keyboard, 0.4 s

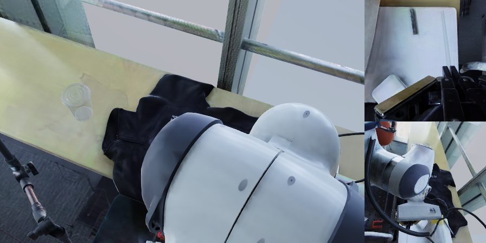R 272 929 274, 44 88 -17, -30 -3 -95, 6. Camera 1036, 0 85 53, 100 0 0

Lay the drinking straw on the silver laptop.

> a6 f29 w3 x6
